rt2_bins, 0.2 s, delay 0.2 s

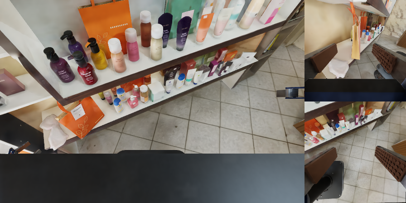R 284 -443 553, 55 -3 -84, -1 -100 3, 75. L 210 562 212, 84 -47 -26, -47 -88 8, 75. Base. Camera 21 -1 925, 53 -1 -85, 0 -100 1

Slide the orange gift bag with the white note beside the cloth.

0 128 128 128 128 128 128 0 154 115 127 129 128 121 1 128 128 128
